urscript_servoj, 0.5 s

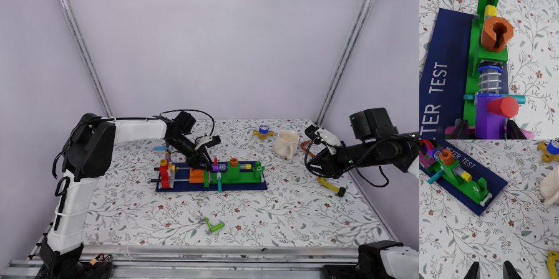R joints 10 57 53 -49 -21 -24, 249 -291 208, 50 44 -74, 66 -75 0, 21. L joints -34 128 99 -38 43 39, 351 24 92, -14 -72 -67, -97 -2 23, 36. Camera -173 6 660, 77 2 -64, 1 -100 -2
servoj([0.1769, 0.9944, 0.9207, -0.8478, -0.3624, -0.4161]) # right
rq_move(195) # right
servoj([-0.5859, 2.2342, 1.7210, -0.6635, 0.7510, 0.6873]) # left
rq_move(154) # left

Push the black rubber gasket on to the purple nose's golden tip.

rq_move(196) # right
servoj([-0.5661, 2.2219, 1.7233, -0.7405, 0.7533, 0.7143]) # left
rq_move(157) # left
